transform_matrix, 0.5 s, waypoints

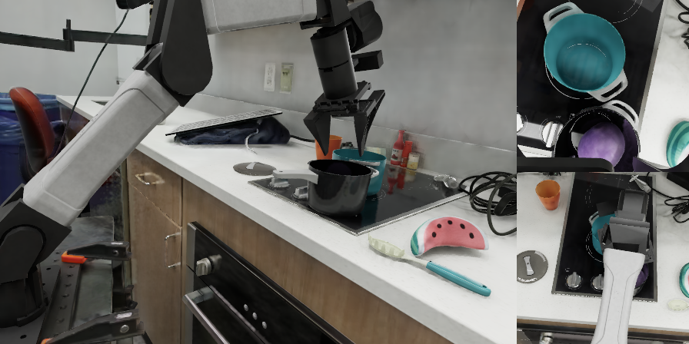R 494 80 115, 45 9 -89, 51 -84 17, 65. Camera 135 -426 234, 35 89 -28, 93 -35 7
matrix: 0.736 0.507 0.449 0.494 0.527 -0.845 0.090 0.080 0.425 0.170 -0.889 0.115; gripper: 0.065

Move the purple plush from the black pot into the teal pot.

matrix: 0.797 0.496 0.343 0.500 0.520 -0.854 0.027 0.075 0.307 0.156 -0.939 0.055; gripper: 0.068
